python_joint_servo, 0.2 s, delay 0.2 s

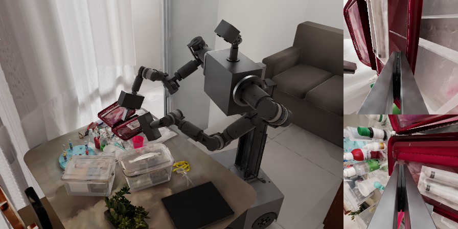R joints 149 -89 48 76 30 -90 -70, 564 -217 105, 48 22 -85, -77 -36 -53, 0. L joints -124 -113 152 -59 -20 42 90, 495 -145 52, 34 -72 -60, -26 54 -80, 0. Camera 795 1238 1120, -28 -77 -56, -94 34 0
right.servo_j([2.603, -1.557, 0.841, 1.332, 0.520, -1.562, -1.230])
right.gripper.move(0.000)
left.servo_j([-2.157, -1.966, 2.649, -1.038, -0.349, 0.729, 1.579])
left.gripper.move(0.000)

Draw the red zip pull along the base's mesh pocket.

right.servo_j([2.701, -1.631, 0.819, 0.977, 0.558, -1.350, -1.338])
left.servo_j([-2.167, -1.979, 2.647, -1.023, -0.346, 0.755, 1.560])
